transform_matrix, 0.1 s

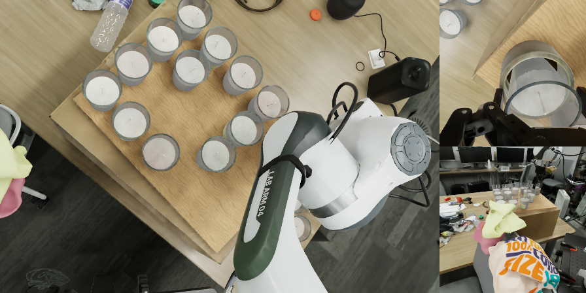R 557 -358 327, 16 -1 -99, 3 100 0, 73. Camera 447 12 1114, 12 -25 -96, -1 -97 26
matrix: -0.987 0.027 0.158 0.557 0.027 1.000 -0.005 -0.358 -0.158 -0.001 -0.987 0.327; gripper: 0.073

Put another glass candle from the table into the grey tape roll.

matrix: -0.988 0.027 0.151 0.557 0.026 1.000 -0.005 -0.357 -0.151 -0.001 -0.989 0.328; gripper: 0.080
